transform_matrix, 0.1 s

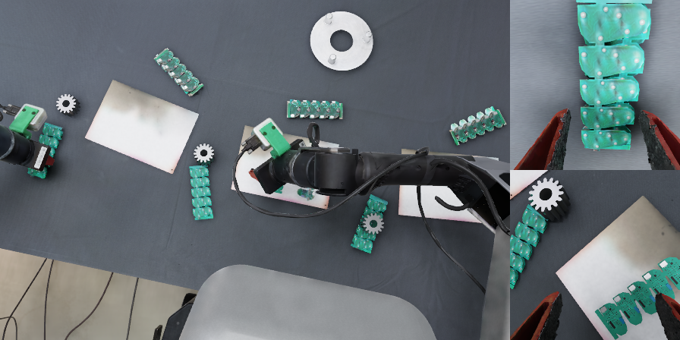R 353 51 80, 13 46 -88, 72 -65 -23, 59. L 293 521 25, 0 0 -100, -12 -99 0, 47. Camera 213 51 919, 15 3 -99, 17 -98 0
right matrix: 0.679 0.722 0.134 0.353 0.602 -0.652 0.461 0.051 0.420 -0.233 -0.877 0.080; gripper: 0.059
left matrix: 0.993 -0.122 0.002 0.293 -0.122 -0.993 0.003 0.521 0.002 -0.004 -1.000 0.025; gripper: 0.047

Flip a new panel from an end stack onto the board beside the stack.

right matrix: 0.433 0.897 0.087 0.360 0.675 -0.387 0.628 0.051 0.597 -0.213 -0.773 0.101; gripper: 0.060
left matrix: 0.993 -0.122 0.002 0.293 -0.122 -0.992 0.003 0.521 0.002 -0.004 -1.000 0.025
